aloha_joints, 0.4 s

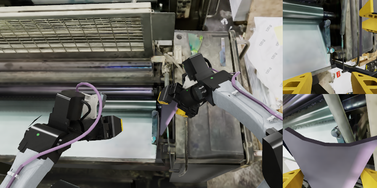R joints 27 102 71 -40 -29 50, 310 -32 100, 4 57 -82, -29 -78 -56, 65. L joints -17 56 47 -48 24 -26, 213 142 171, 35 -54 -76, -8 -83 55, 43. Camera -5 -6 854, 43 9 -90, 4 -100 -8
[-0.299, 0.973, 0.818, -0.840, 0.423, -0.453, 0.47, 0.465, 1.772, 1.238, -0.691, -0.507, 0.865, 0.70]

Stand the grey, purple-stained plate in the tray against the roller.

[-0.426, 1.042, 0.814, -0.649, 0.383, -0.616, 0.47, 0.553, 1.734, 1.176, -0.429, -0.599, 1.012, 0.26]
